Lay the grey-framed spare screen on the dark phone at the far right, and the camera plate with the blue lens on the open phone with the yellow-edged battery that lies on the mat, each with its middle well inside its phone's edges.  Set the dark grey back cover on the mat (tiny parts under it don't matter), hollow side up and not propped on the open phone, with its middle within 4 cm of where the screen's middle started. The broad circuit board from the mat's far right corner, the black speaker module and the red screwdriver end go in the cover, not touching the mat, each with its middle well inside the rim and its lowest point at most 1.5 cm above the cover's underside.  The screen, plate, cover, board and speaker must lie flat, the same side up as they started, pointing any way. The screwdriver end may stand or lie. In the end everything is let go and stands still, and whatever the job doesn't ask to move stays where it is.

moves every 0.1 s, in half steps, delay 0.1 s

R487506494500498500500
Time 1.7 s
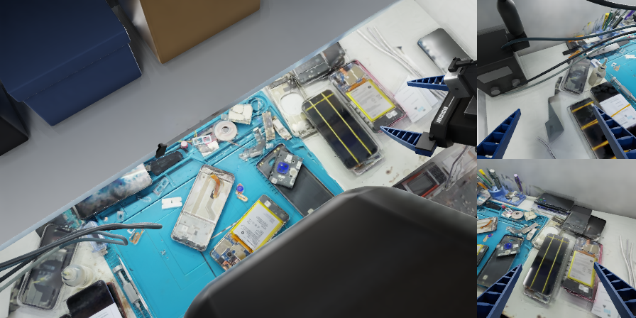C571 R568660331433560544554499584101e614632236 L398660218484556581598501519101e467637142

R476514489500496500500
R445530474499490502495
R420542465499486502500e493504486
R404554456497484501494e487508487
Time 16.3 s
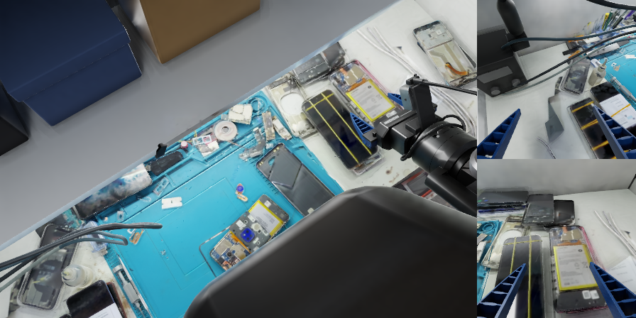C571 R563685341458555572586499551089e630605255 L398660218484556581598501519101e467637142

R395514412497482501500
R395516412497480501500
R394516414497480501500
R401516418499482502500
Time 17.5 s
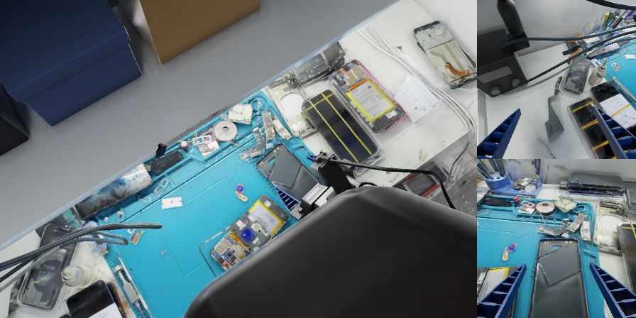C571 R525691309442557558571500570089e623622255 L398660218484556581598501519101e467637142

hold
R500522500
R500542500
R502544501
R502534501
R502520501500500500476
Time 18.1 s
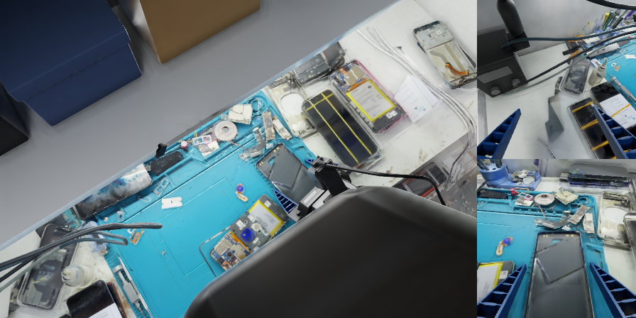C571 R524698309442557558571500570089e621625253 L398660218484556581598501519101e467637142

R502510501500500500476
R500502500500500500485
R502500501500500500486
R502486501500500500486
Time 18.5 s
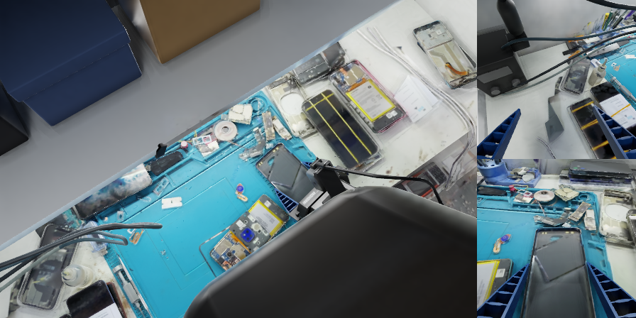C571 R524699309442557558571500570079e620626253 L398660218484556581598501519101e467637142

R502470501
R491458496501490498490
R479454491501478498490
R461468486500462500490
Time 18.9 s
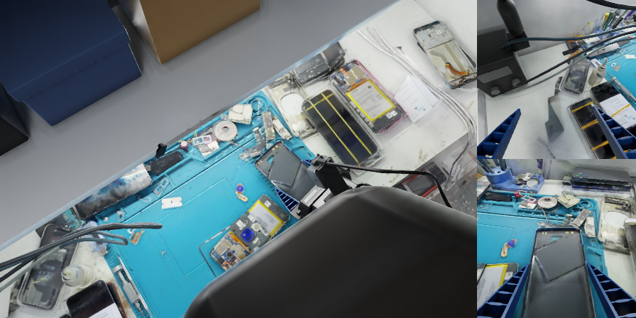C571 R523693308440558556568500573079e622622258 L398660218484556581598501519101e467637142

R448484480502448501490
R444492480503442499490
R444494480504442498490
R440492482504440501490
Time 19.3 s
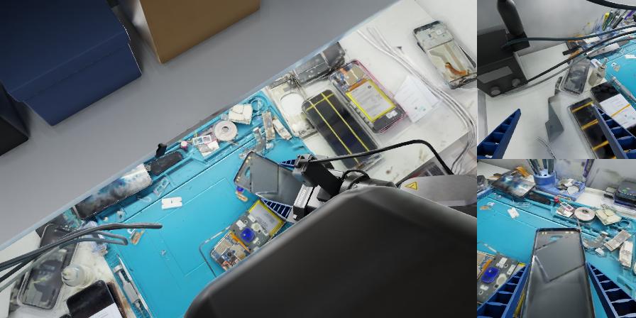C571 R513690303424558530538501592079e621614277 L398660218484556581598501519101e467637142

R440496482503440499490
R442498486504442498490
R441498488504440501490
R438498488506440502490
